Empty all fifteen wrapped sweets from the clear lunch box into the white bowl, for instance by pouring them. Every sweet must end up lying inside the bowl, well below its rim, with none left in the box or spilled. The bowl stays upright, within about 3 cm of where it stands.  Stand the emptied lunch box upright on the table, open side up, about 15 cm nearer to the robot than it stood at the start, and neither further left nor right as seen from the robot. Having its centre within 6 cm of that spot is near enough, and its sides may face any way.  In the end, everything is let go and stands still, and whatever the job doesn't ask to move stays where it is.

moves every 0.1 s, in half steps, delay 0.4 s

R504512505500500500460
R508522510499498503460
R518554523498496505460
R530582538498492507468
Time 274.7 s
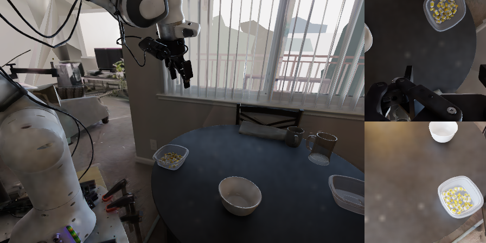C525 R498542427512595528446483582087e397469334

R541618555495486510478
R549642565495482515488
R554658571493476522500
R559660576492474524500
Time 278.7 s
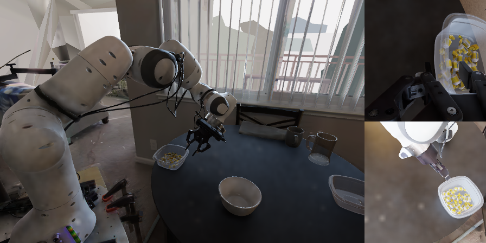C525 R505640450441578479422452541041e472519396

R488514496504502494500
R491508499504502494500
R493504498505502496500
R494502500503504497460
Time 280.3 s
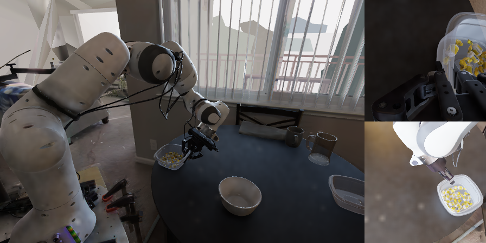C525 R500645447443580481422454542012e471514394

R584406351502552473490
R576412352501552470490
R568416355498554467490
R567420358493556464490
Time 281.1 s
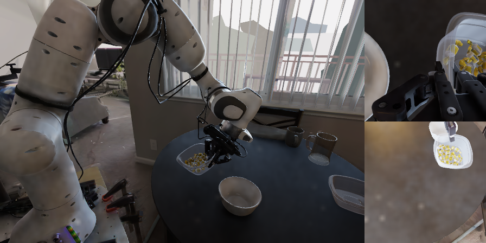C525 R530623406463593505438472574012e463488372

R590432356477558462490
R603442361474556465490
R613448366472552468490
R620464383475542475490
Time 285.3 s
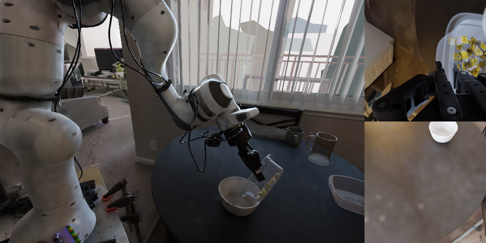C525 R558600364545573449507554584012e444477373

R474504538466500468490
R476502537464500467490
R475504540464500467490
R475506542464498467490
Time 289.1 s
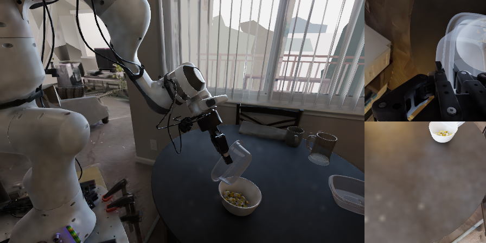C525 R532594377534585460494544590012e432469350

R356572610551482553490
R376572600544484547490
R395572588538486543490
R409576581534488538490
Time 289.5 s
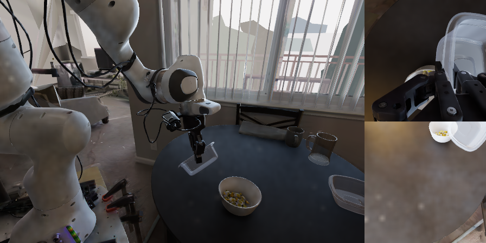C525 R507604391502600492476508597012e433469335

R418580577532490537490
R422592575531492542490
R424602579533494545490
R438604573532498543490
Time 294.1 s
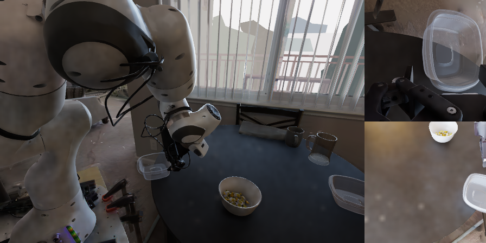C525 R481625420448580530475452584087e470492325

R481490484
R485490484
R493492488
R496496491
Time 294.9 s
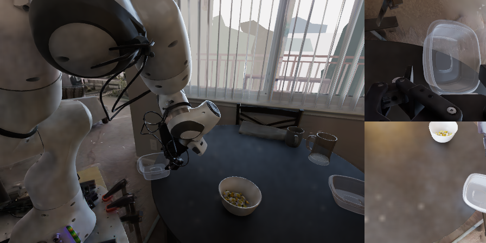C525 R478623417445579527474453585087e467489326

hold
hold
hold
hold
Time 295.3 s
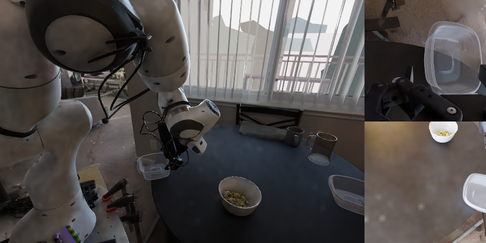C525 R477623417446580527474454585087e466488326

hold
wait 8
R504502500
R504502500
hold
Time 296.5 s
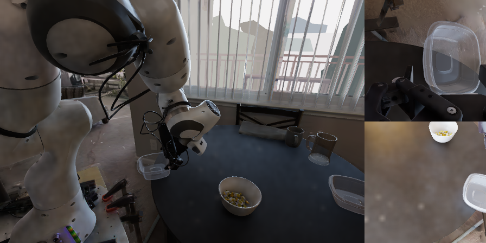C525 R477623417445579527474453584087e467489326

done
